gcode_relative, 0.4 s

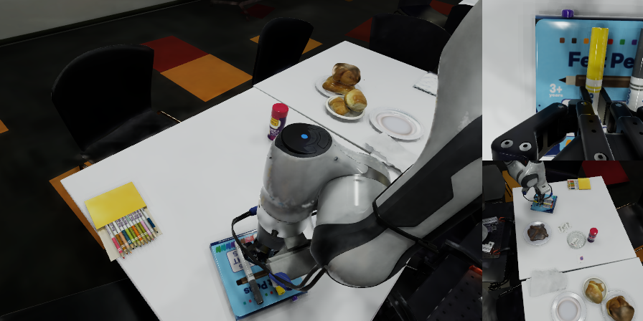R 404 277 38, -1 1 -100, 26 97 0, 14. Camera 237 518 618, 54 -45 -71, -58 -81 7

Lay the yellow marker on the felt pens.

G91 G1 X1.5 Y0.2 Z0.2 A0.2 B-0.1 C0.1 S0.2
